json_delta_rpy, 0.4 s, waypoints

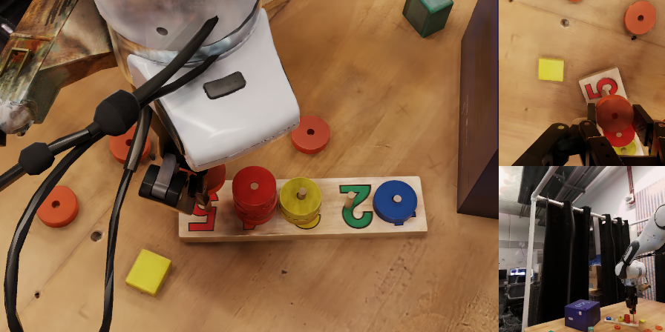R 574 -127 82, 0 0 -100, -37 93 0, 36. Camera 768 -289 581, -30 34 -89, 75 67 0

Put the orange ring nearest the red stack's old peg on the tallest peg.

{"arm": {"position": {"x": 0.9, "y": -1.6, "z": -3.3}, "rotation": {"roll": 0.1, "pitch": 0.1, "yaw": -0.1}, "grip": 0.00}}
